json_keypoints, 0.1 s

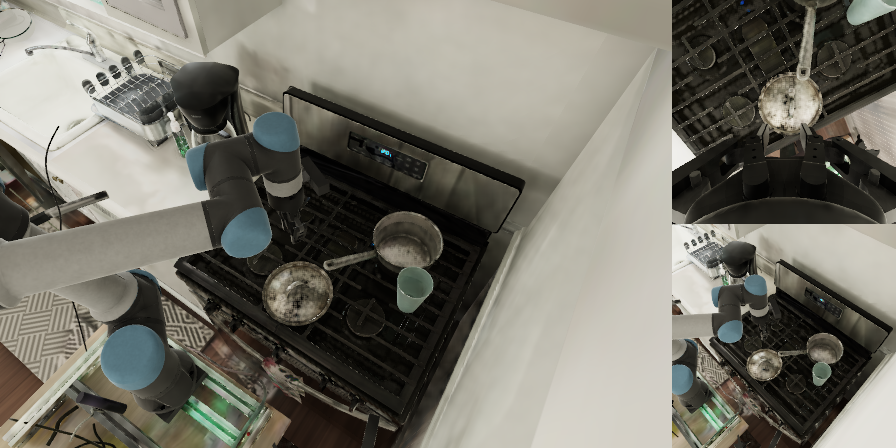R 392 -126 295, -3 -3 -100, -46 -89 4, 38. Camera 16 -482 1036, 49 31 -82, 54 -84 1
{"arm": {"points": [395.2, -122.8, 414.7, 405.0, -100.7, 293.7, 378.7, -152.1, 296.0]}}

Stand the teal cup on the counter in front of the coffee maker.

{"arm": {"points": [441.4, -223.8, 377.2, 446.7, -204.5, 255.3, 431.6, -260.7, 259.8]}}
